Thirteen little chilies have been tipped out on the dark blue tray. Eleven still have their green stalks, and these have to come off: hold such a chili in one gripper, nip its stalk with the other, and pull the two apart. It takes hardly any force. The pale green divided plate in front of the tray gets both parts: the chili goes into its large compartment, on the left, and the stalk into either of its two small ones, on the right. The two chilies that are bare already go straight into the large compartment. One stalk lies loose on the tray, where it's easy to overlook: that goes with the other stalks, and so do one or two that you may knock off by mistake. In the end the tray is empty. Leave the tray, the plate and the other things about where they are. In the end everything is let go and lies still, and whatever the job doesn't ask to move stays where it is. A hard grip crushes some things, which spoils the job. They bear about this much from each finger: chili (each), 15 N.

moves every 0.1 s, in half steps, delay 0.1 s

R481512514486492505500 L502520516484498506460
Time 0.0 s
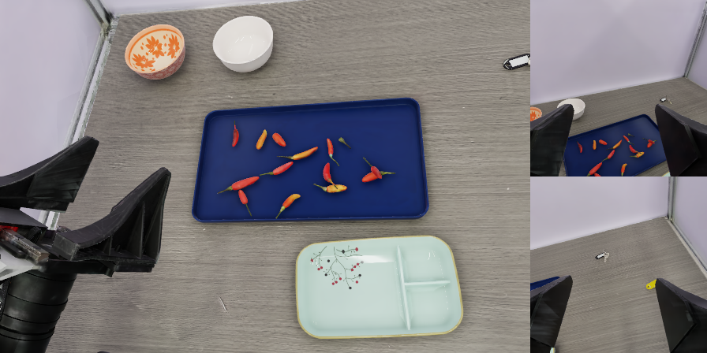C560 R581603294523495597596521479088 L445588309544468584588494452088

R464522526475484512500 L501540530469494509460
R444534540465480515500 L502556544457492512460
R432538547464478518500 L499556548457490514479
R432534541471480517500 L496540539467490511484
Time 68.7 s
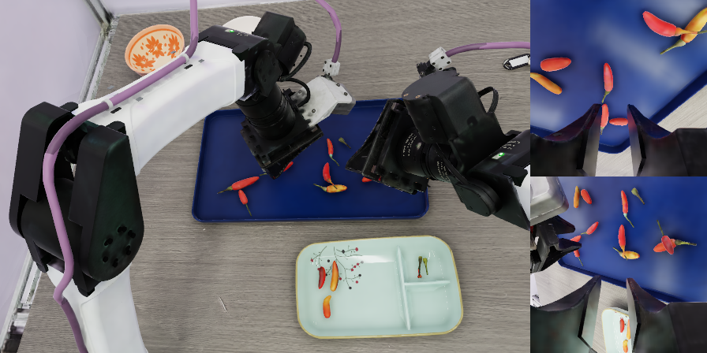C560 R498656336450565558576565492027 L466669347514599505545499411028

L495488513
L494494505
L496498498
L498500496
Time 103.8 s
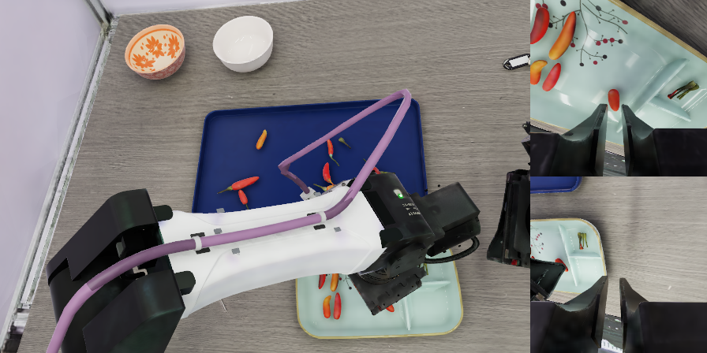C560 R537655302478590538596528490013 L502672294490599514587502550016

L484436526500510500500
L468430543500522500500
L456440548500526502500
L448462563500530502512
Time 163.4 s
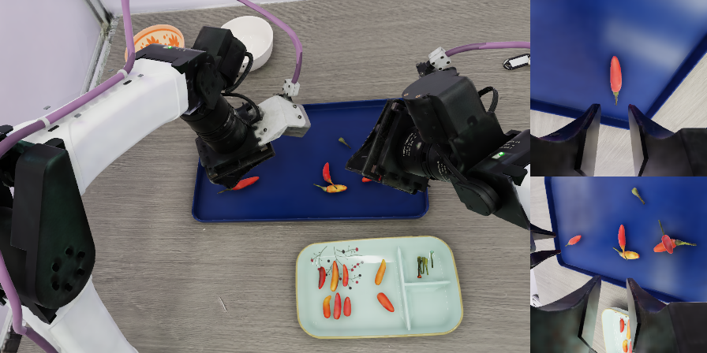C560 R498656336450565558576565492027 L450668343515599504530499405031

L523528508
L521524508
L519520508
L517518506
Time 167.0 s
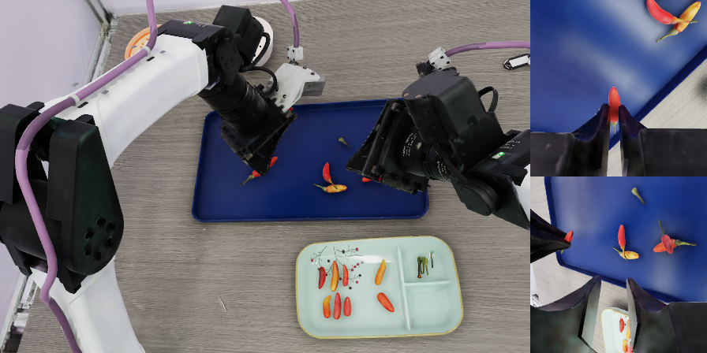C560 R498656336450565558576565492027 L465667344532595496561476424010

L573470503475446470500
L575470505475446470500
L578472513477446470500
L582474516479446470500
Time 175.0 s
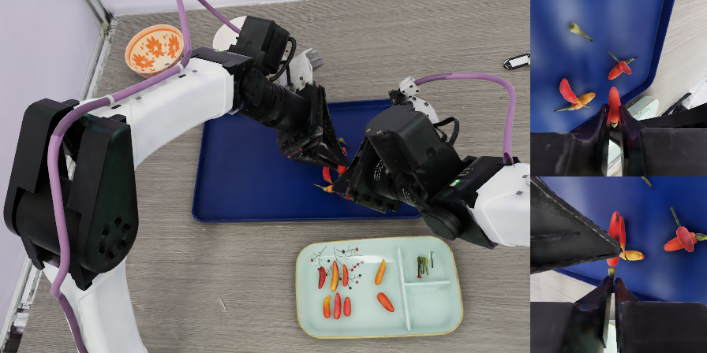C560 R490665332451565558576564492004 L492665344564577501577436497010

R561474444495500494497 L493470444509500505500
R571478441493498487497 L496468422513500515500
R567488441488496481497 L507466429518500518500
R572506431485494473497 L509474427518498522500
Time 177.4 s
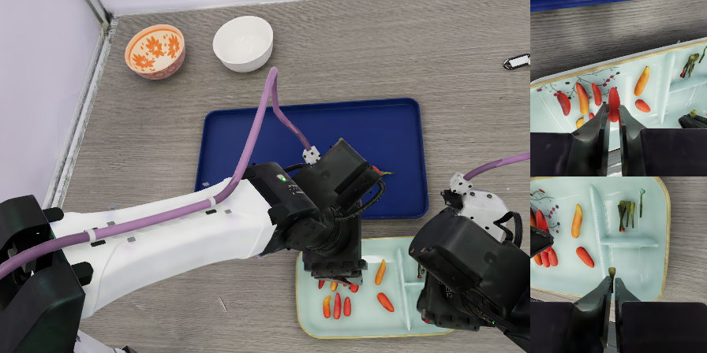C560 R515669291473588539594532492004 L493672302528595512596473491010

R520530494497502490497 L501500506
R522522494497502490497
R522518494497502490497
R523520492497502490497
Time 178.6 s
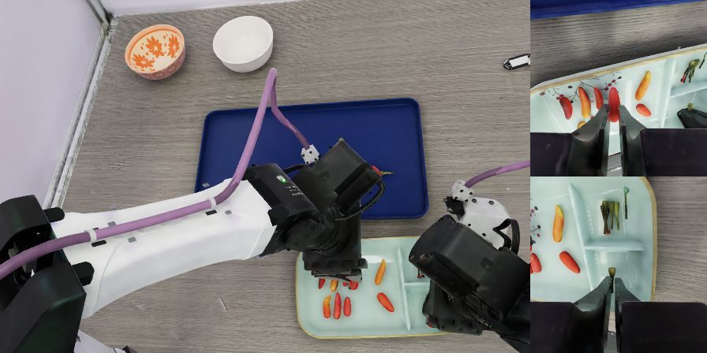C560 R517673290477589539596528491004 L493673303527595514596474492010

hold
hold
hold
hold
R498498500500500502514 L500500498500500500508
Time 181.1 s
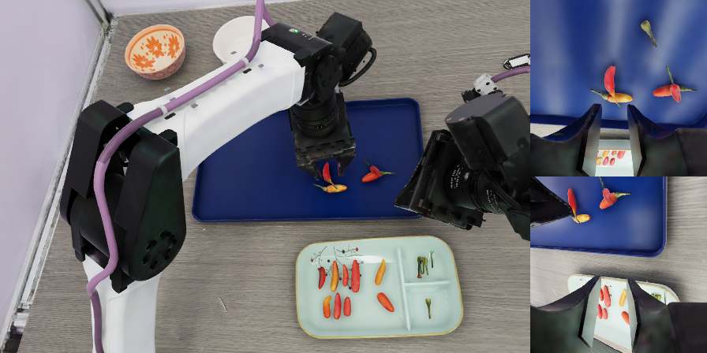C560 R513658323461576552583553484027 L486669342500599515599498511029

R470462561518494518500 L493482507503504506500
R469460553520494518500 L495482507504504504500
R471460549518492516500 L497482508504504504500
R472460547518494516500 L497488506504504504500
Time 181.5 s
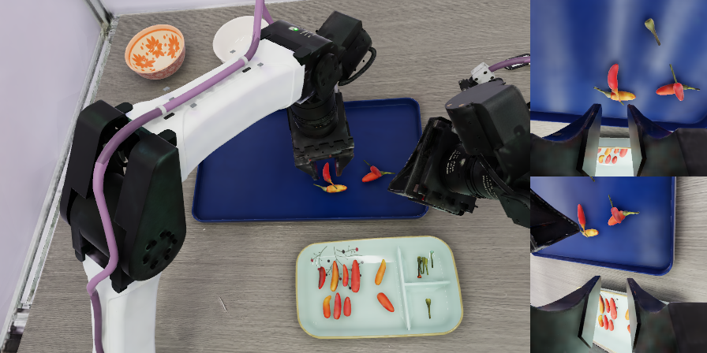C560 R512658328458573553581557485027 L485668342499599514599500510029

R474462547518494516500 L498488504
R474462545517494514500 L498494502
R476462541517494514500
R475462537515494513500
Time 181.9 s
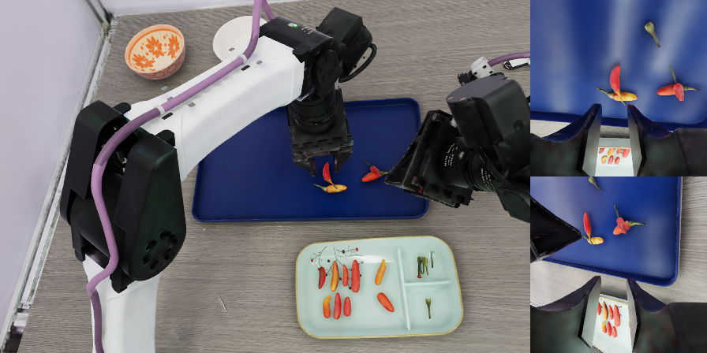C560 R511658331456571555579560486027 L485667343497599516600501509029

R479462530515494511500
R479462528515494511500 L502498500
R480462526515494511500
R480462526513494511500
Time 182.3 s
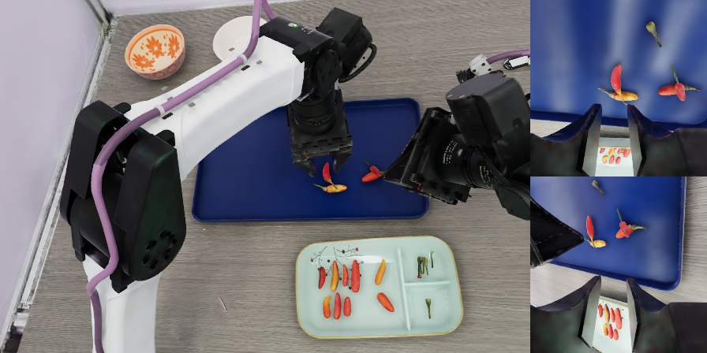C560 R511658332455570555578561486027 L484667343497599516600501508029

R484468524513494509500
R489478515509496505500
R495492507
hold
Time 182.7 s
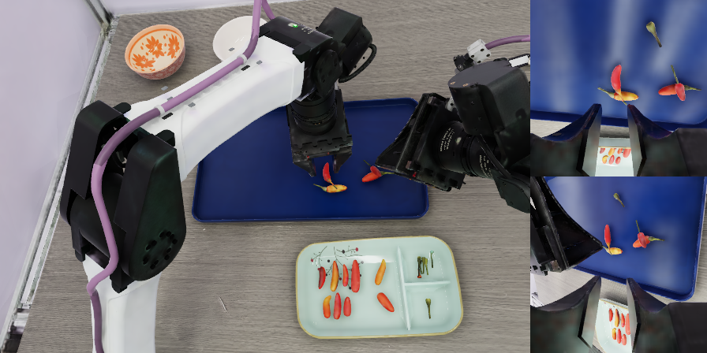C560 R508653335451565558575565491027 L484667343497599516600501508029

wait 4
L502502502
L501508506500502498500
L501512508
L501516512500504498500
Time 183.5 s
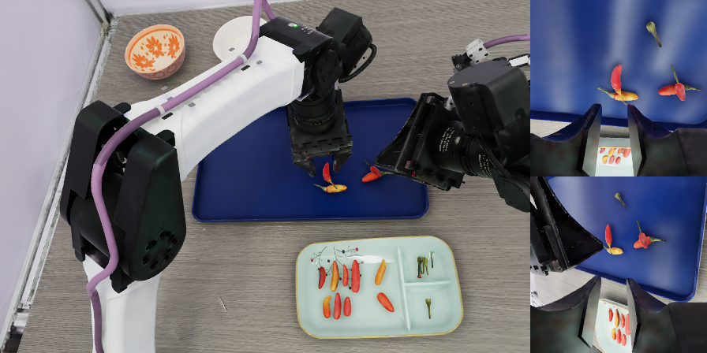C560 R508653336450565558576565492027 L484667343497599516600502508029

L502522516
L502526518500504498500
L500530522
L500532520498504500500
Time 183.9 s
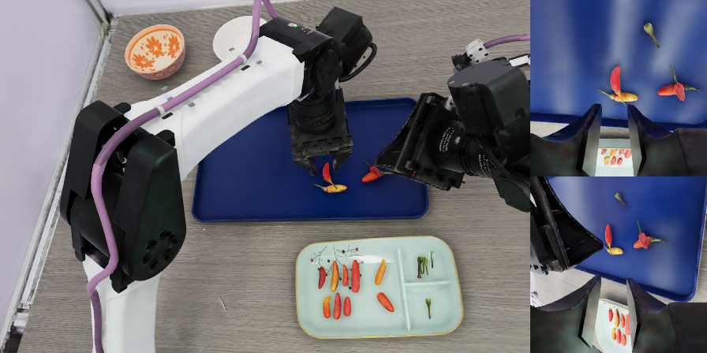C560 R508653336450565558576565492027 L485667344498599517600501506029

L500538518
L502542516
L502538516
L501538514
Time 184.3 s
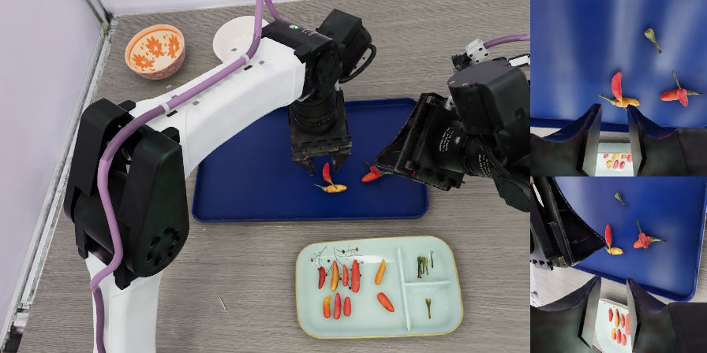C560 R508653336450565558576565492027 L485669345498599517600502504029

L501540512
L499546508
L497552506
L494550503494498501500
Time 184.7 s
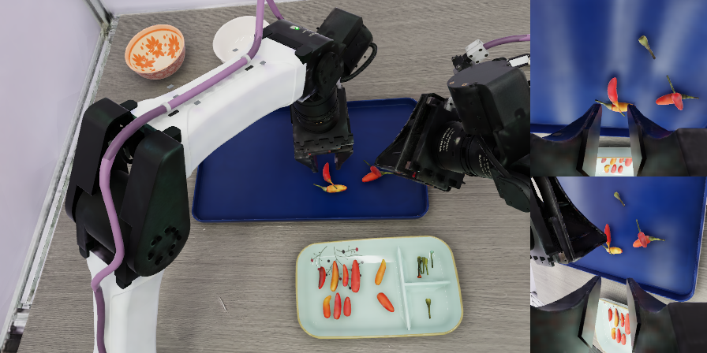C560 R508654335451565558576565492027 L485670346499598518600500504029

L492548501494498501500
L492542501494498501500
L492538503494498501500
L494534503494498501500
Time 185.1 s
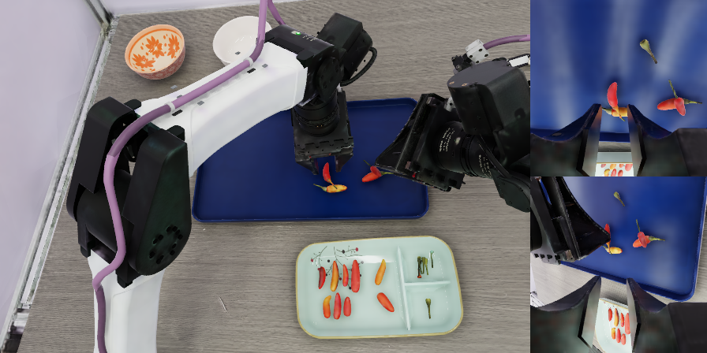C560 R508654335451565558576565492027 L485671346499598518600500504029

L494536501494498501500
L494532501494500503500
L496524498
L500510498
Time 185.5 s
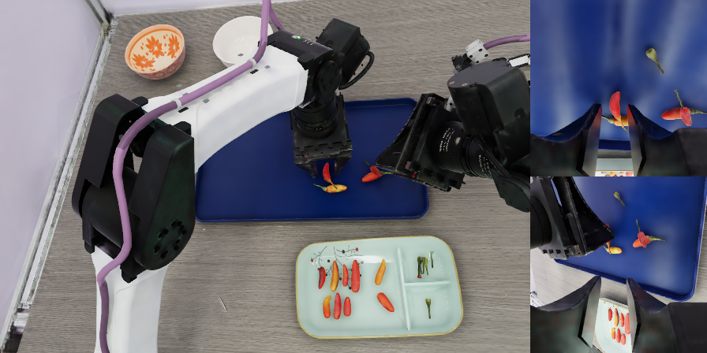C560 R508654335451565558576565492027 L484675346498599516600501505029

hold
L502496500
L502496500
L502496500
L502496500
L502496500
L502496500
L502496500
L502496500
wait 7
L500496502500500498479
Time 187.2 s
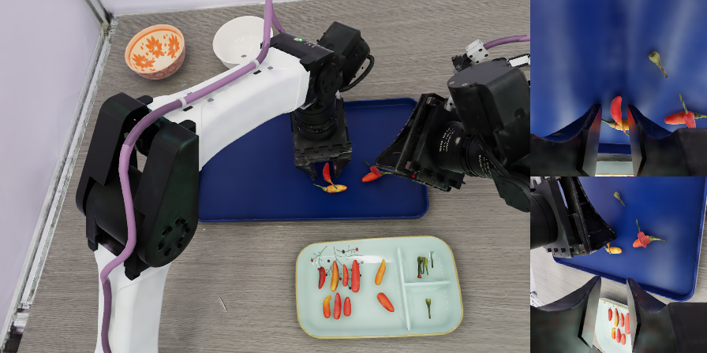C560 R508654335451565558576565492027 L484676346498599515600501505029

L500496502500498498479
L500496500500500498485
hold
hold
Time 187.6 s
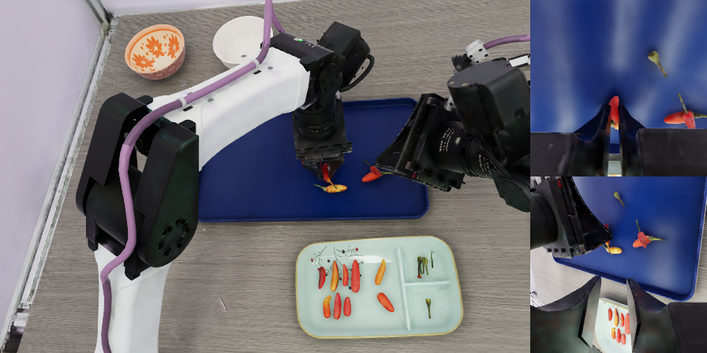C560 R508654335451565558576565492027 L484676346498599515600501505009

L500496502
L500482502
L502468502
L502456502498502484500
L504446502499506468500
L506440501497510452500
L504446502495512446500
L516458502494514442500
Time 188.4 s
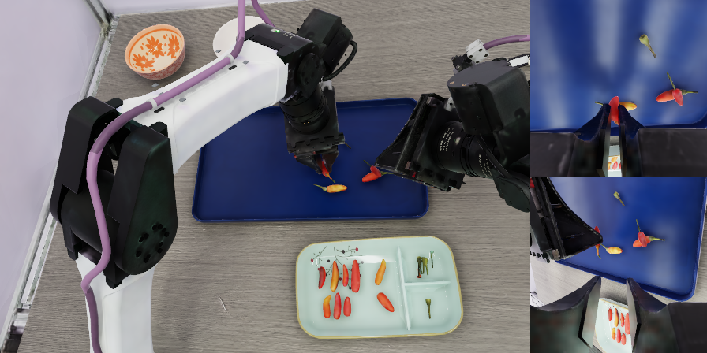C560 R508654335451565558576565492027 L484668346515598514599485503009

L528468501494516440500
R484504500 L538480494494518442500
R470506501 L542482496495516446500
R464508505 L542482498497514452500
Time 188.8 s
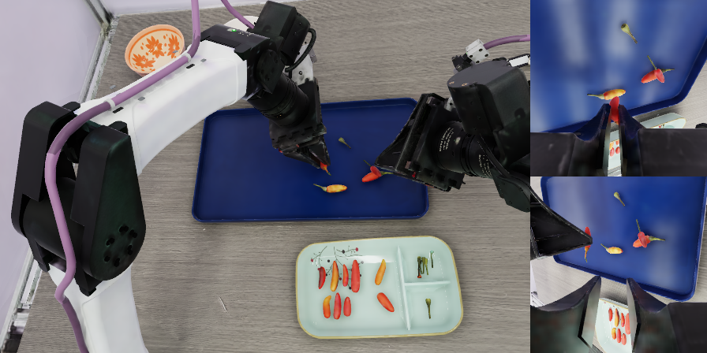C560 R508654335450565558575565491027 L486666345539592508592461500009

R470510505 L534484501500510464500
R477510506 L528488501501510468500
R481506508 L522490502501508472500
R477504510 L520490504501506474500
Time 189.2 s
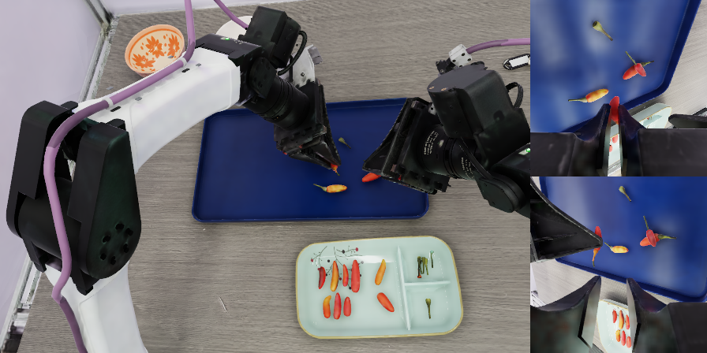C560 R504655335450566556576564491027 L490665345552585505586448497009

R475502508 L518494504501506474500
R475502510 L518494502502506476500
R477502510 L518494502502506476500
R479502510 L514494503502506478500
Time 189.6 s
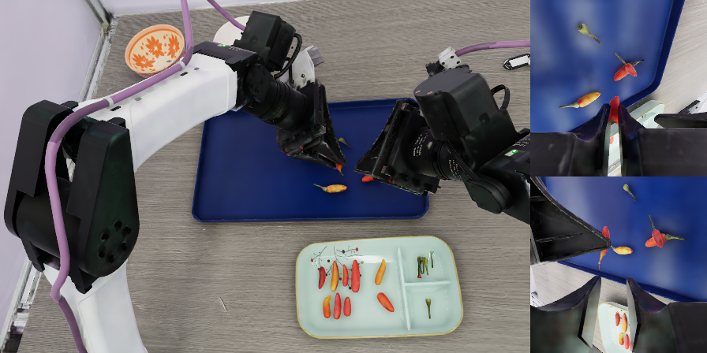C560 R501656335450566556576564491027 L492665344559581504581441496009

R485500510 L510494503500504482500
R491500509 L507494505501504488500
R493498509 L506496503501502490500
R493498509 L504498504501502492500
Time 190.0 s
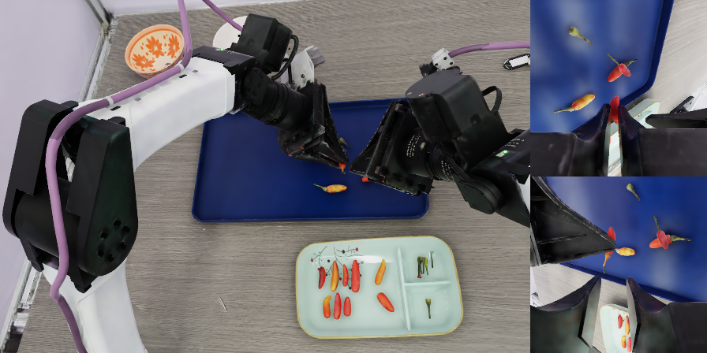C560 R500656335451566556576564491027 L493665345563578503578438496009

R495498507 L504498504501502492500
R495498507
R496498504
hold
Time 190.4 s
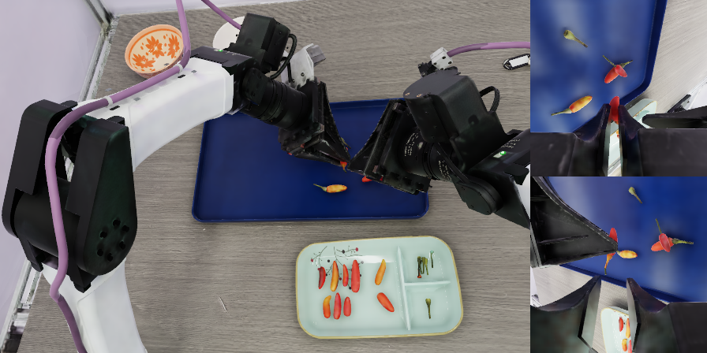C560 R499656336451565557576565491027 L493664345565576504576435495009

hold
L500504498
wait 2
R492498497
R482494496
R476502498
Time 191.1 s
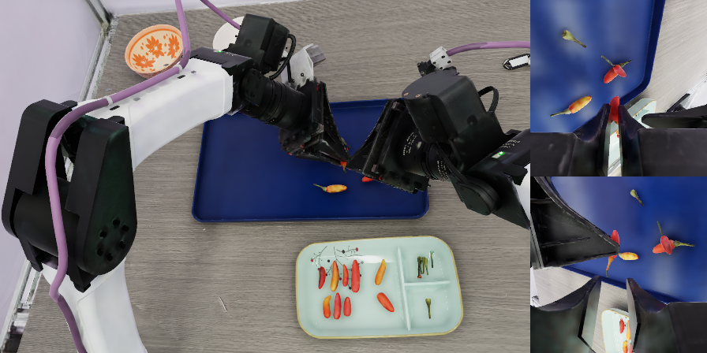C560 R498655337451565558576565492027 L493664345566575503575435495009

R478514500
R486524503
R494522503
R494512505
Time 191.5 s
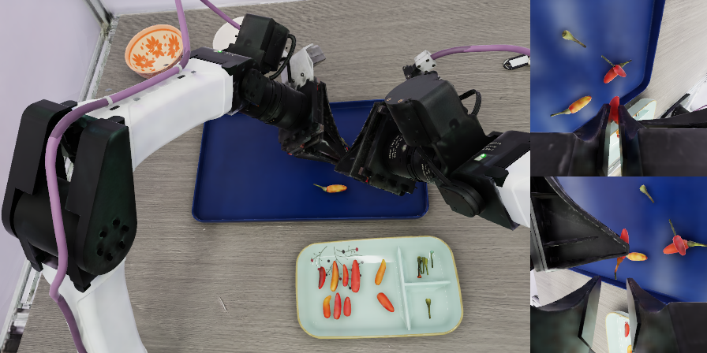C560 R495658336451565557576565492027 L493664345566575503575435495009

R493506507
R489508507
R489512507
R490512505
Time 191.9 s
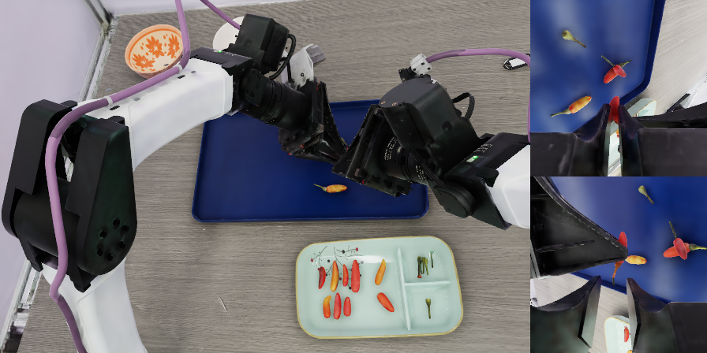C560 R493660337451565557576564492027 L493664345566575503575435495009

R494506505
R496500504
hold
hold
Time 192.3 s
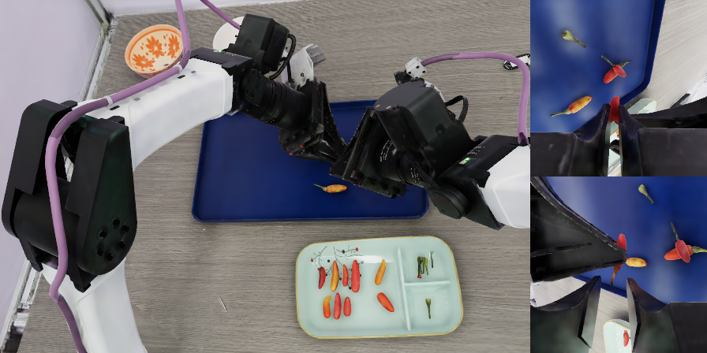C560 R492660338451565558576565492027 L493664345566575503575435495009

hold
hold
hold
R502502498500500500472
R500502498500500500472
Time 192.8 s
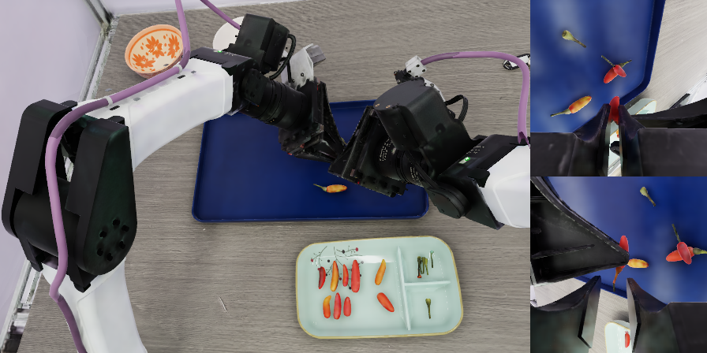C560 R492660338451565558576565492017 L493664345566575503575435495008

R500502498500500500483
R498498498 L502498496
R498496498 L504498496
R498496498 L504498496
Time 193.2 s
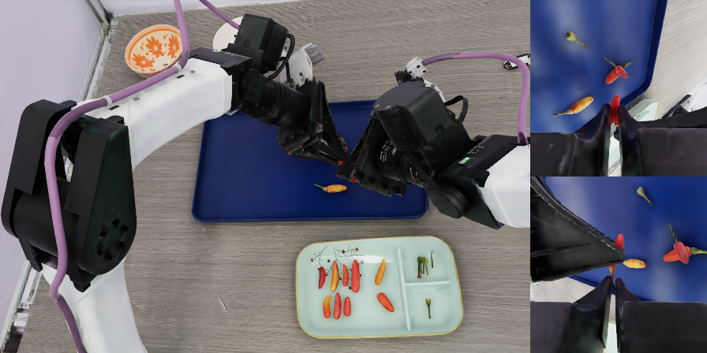C560 R493661338452566558576564491004 L493664346565576504576435495008

R497496494 L502500498
R499494490
R500492484
R502488478 L502500500
R503480468 L502496500
R504472459 L500490502
R523472452 L496482484
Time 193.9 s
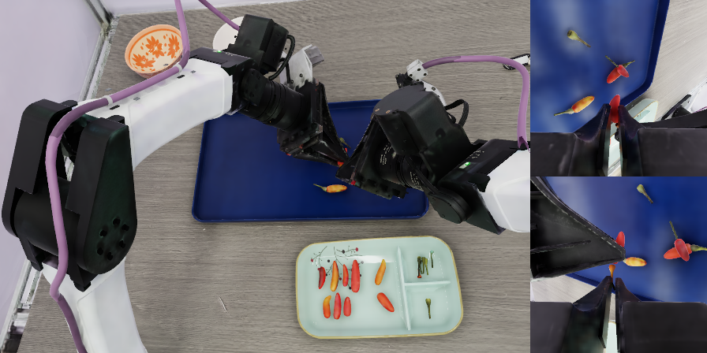C560 R492660336451565558576565492004 L493665345565576503576435495008

R549478449 L490474463
R572492439493500489496 L491474433503500506500
R576498432490498483496 L494466418507500513500
R572502437488496479496 L505460427513498515500
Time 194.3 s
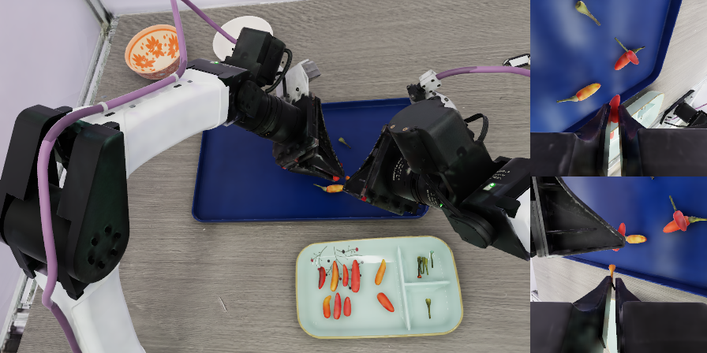C560 R496656328450564558575565493004 L490665336562578500578438497008

R575516426485494473496 L509468429516496519500
R576528416481494468496 L501484430514492523500
R574536414481494466496 L498492436512490525500
R573536408480496464496 L500492438514490525500
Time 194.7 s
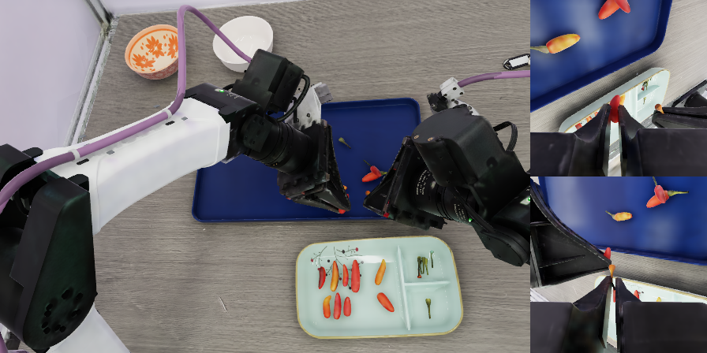C560 R503654320453569555580560492004 L492663322555584501583445492008

R571538403480494464496 L500490438514488525500
R567538405480494464496 L496492438512488523500
R571540405480494462496 L494496434512488525500
R573542402480496462496 L493498430513486527500
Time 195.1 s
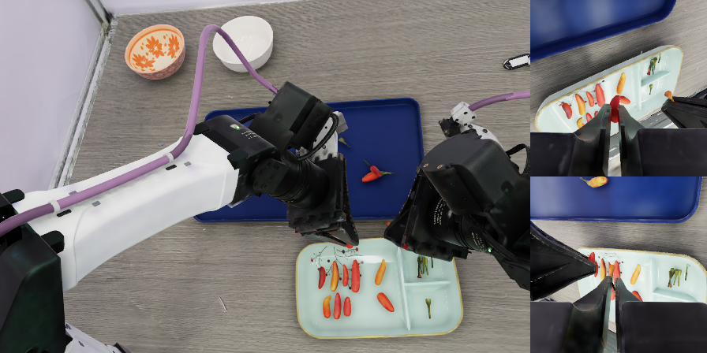C560 R508656309459576550585551492004 L494662310546588505588454489008

R571544405482496462496 L490502435511486527500
R567552409482496462496 L488512439511486527500
R561556422482500464496 L485520453510484525500
R556560432483502466496 L482526462510484523500
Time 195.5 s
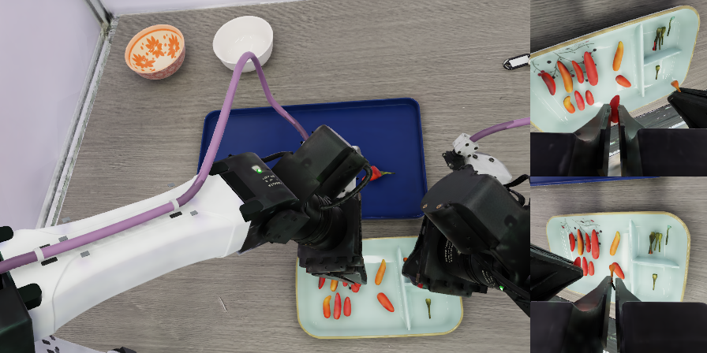C560 R512659297465583544591541494004 L495664298536593507593465488008

R554556440483504470496 L483524470510486519500
R548544457488504475496 L487510487511486513500
R545544471490504479496 L488510503511488507500
R542546480492504481496 L491510513511490505500
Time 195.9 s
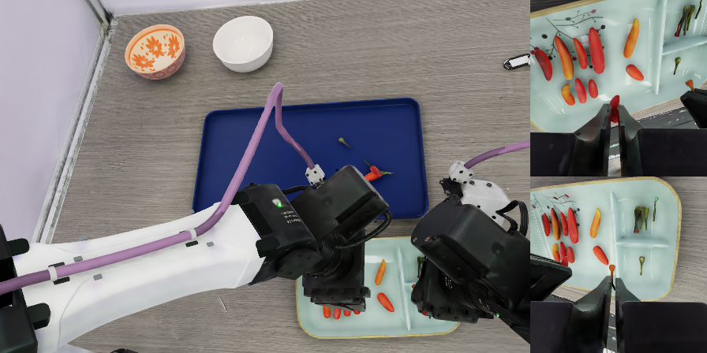C560 R513664292470586541593535494004 L494668292529595509595472489008

R540548482492504483496 L491514513508492503500
R535546487494504484496 L498512516510492501500
R529542489495504486496 L502512516510492499500
R525538492497504488496 L504514516510494499500
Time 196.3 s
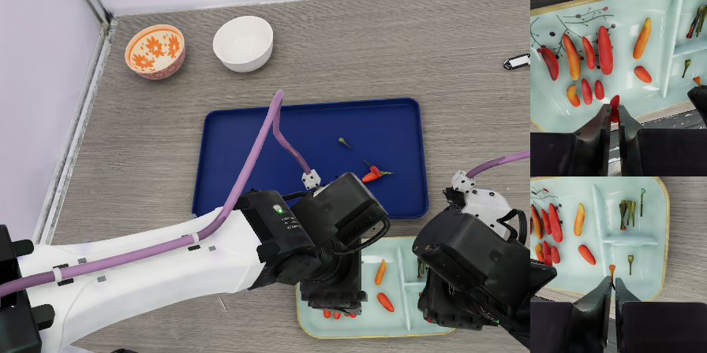C560 R515668291473588539594532493004 L492670292527596509596473491008

R525538492497504488496 L504516516508494499500
R527534491497504488496 L504514516508494499500
R527528491497502488496 L504512516508494501500
R525522492497502490496 L502506516508494501500
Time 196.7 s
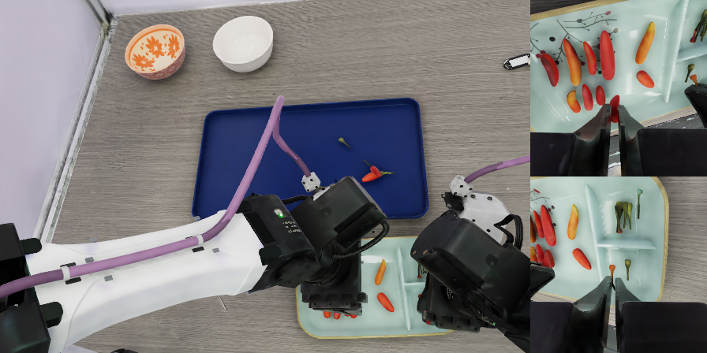C560 R515670291473588539594532492004 L493672292528596510596473491008

R527520491497502488496 L502504516508494501500
R529520489495502488496 L501502514508494501500
R529520489495502488496 L501502514508494501500
R527520489495502488496 L501502512506496501500
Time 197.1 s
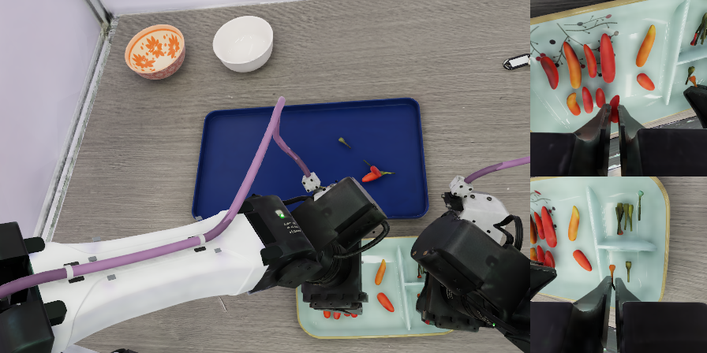C560 R515671291473588540594533492004 L493672292528595511596473491008

R523516492495502490496 L501502508
R518510494497502492496 L498502504
R514506495497500494496
R508504497
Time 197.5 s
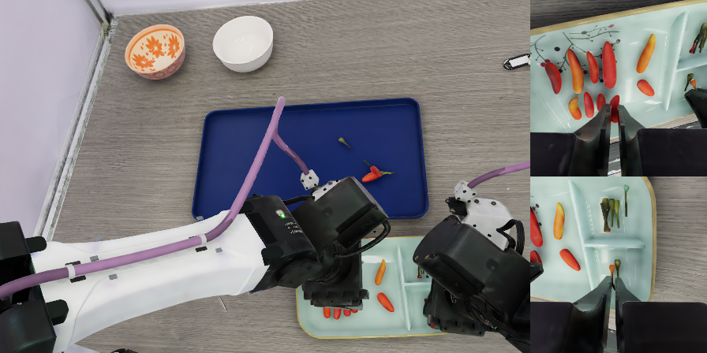C560 R518673290476589539595529491004 L493673294527595514596474492008

R504502498
hold
hold
hold
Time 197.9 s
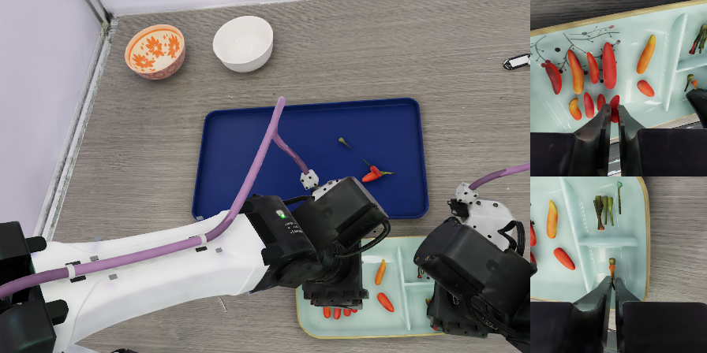C560 R518673289477590538596528491004 L493673294527595514596474492008

R500498502500500500514 L500500498500500500508
R500498502500500500509 L500500498500500500508
R500498502500500500507 L500498498500500500507
hold
R498474504 L500474502
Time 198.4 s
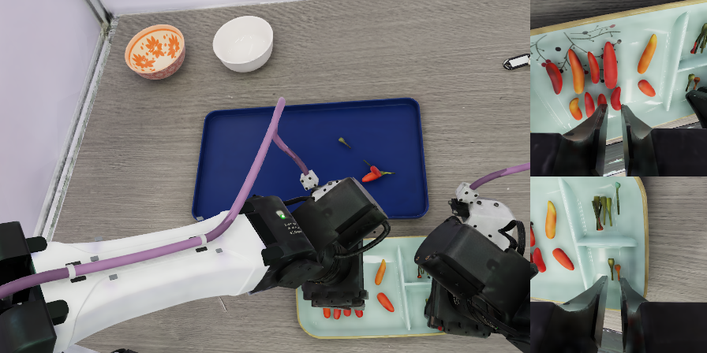C560 R519673289478590538596528491013 L493673294527595514596474492016

R499450506 L501450506
R504426524505502510500 L499438512502512500500
R506404540512504519500 L504424522506526499500
R510408541512502523500 L504430524506532499500
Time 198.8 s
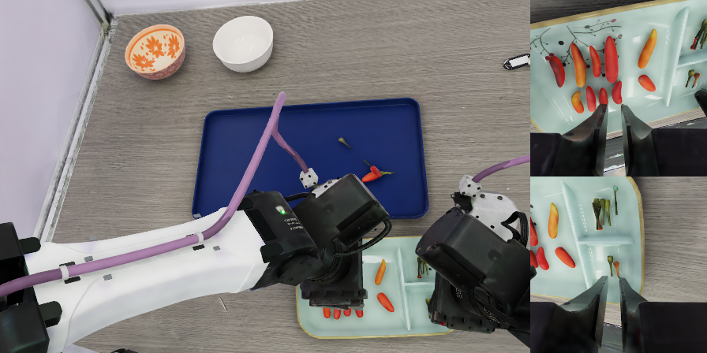C560 R521667292478589540595528489013 L493669294526596513596475489016

R515426549510500525500 L497446530506538503515
R516444559508496525500 L489462535505540506515
R516456565508496525500 L488472537505542508510
R511452573515494529515 L488484541503544508500
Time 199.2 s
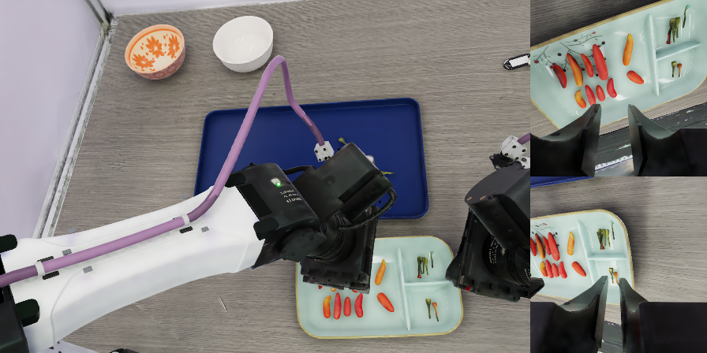C560 R528661301475587543592535483013 L493663299527595513594477473030

R502444582519490532515 L488488543503546508500
R498442587521490534511 L490488543503544506500
R497440593523490534500 L492488545505546506500
R497440595526490536500 L492486545504546504500
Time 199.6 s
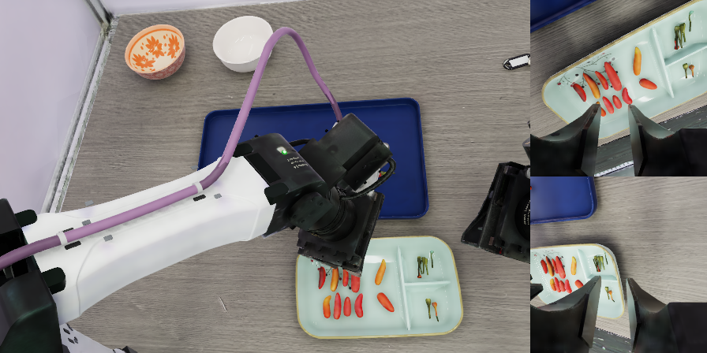C560 R534658311469582547588544482027 L492663305525596510588482456030

R497440591525490534500 L494486543504546504500
R499446597527490534500 L492488545502546504500
R502452598527490534500 L492488545502546504500
R502458598529490533500 L492488543502544504500
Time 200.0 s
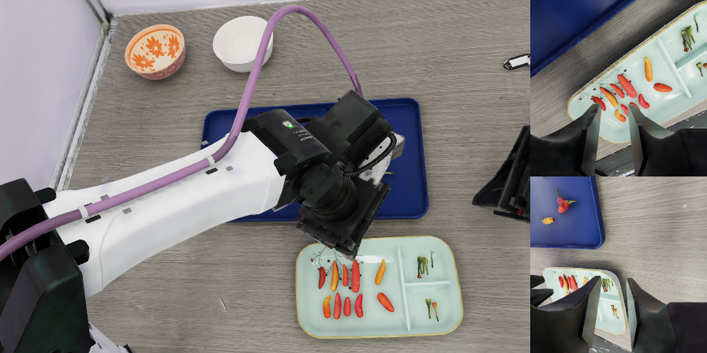C560 R539656323461576552582554482027 L491663312524597508578486439030

R493458573527490526500 L489488549504550504500
R479452550524488520500 L489488553505554506500
R471446533524486516500 L488488561505560506500
R472450527521488512500 L488490563505562508500
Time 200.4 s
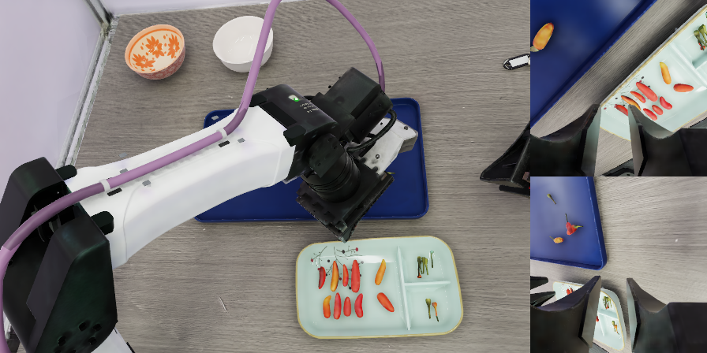C560 R541656329457572555578560483027 L490663319522597506563490423030

R476456524519490510500 L484492562505564508500
R478460522517490510500 L484494560505566508500
R480462520515492509500 L483498554505562506500
R485472513511494507500 L485502548503556506500
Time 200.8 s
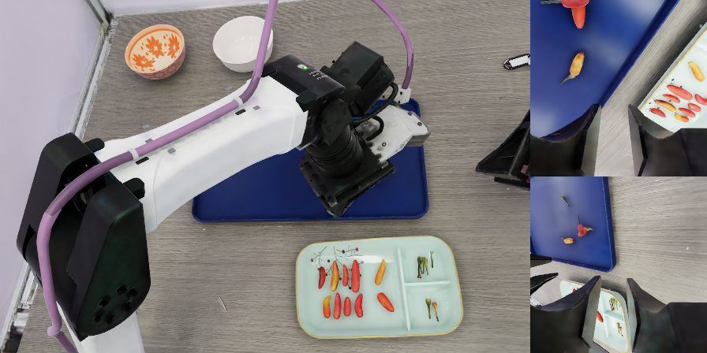C560 R539653331453567557576564489027 L489664329519598504540496408030

R490486505506496503500 L486502540502548504500
R496496498 L491498527500536502500
R498500496 L492498523500530502500
R500502496 L492496523500524500500
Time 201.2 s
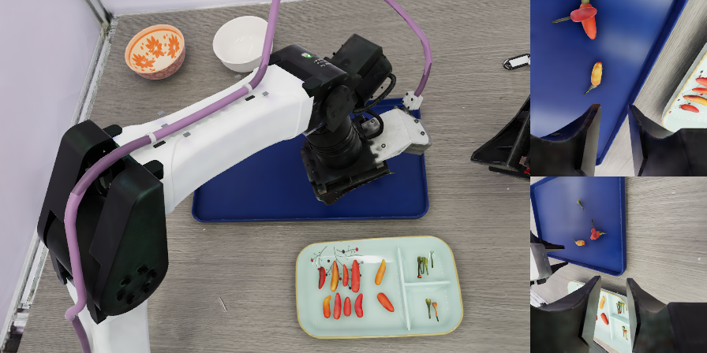C560 R538651333450564558575566492027 L488666333517599502522498402030

R500502496 L494498525500522500500
R502502496 L492500525500522500500
R502502498 L492500525500520500500
R504502498 L492500525500520502500
